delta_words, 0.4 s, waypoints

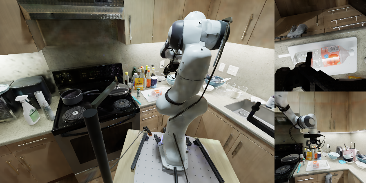R 304 459 1007, -2 99 16, -98 1 -21, 88. Camera 811, 0 52 86, 100 0 0

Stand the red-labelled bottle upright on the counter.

R left 24 down 29 away 119 tipaway 5 ccw 10 tipleft 2
